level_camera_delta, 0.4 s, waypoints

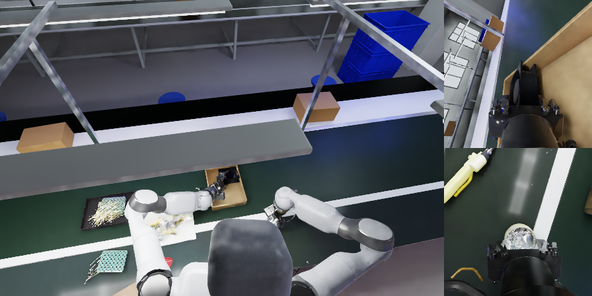R 292 1224 463, 0 100 0, -46 0 89, 73. L 44 1218 754, 48 44 76, 12 83 -55, 60. Camera 1257, 0 78 63, 100 -1 0

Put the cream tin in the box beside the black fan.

R500500500500500500459 L506501478471501496526
